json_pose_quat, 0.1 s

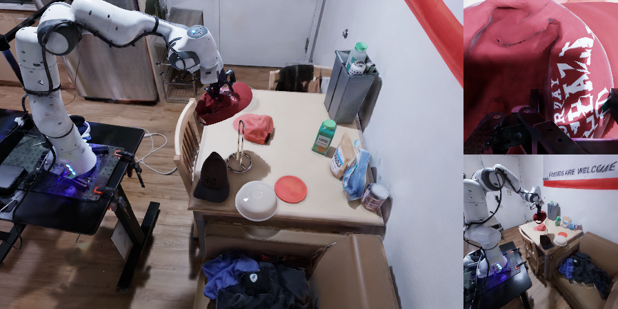R 622 297 395, 24 22 -95, 65 69 32, 65. Camera 825 -733 1253, -10 63 -77, 98 18 1
{"arm": {"position": [0.622, 0.297, 0.395], "rotation": [0.071, 0.365, 0.916, 0.147], "gripper": 0.065}}

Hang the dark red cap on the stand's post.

{"arm": {"position": [0.673, 0.279, 0.384], "rotation": [0.074, 0.360, 0.916, 0.158], "gripper": 0.026}}
